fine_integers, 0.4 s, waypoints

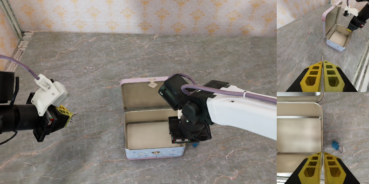R 246 -113 62, 20 2 -98, 13 -99 1, 2. L 232 195 170, 51 -60 -62, -76 -65 0, 0. Camera -98 -19 697, 62 6 -78, 7 -100 -2
24550,-11310,6212,-31117,-2100,-3219,218,23196,19472,16994,23063,-10630,11119,46

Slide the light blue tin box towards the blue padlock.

26257,-10436,6113,-31029,-2650,-3219,0,23215,19467,17021,23055,-10635,11133,0
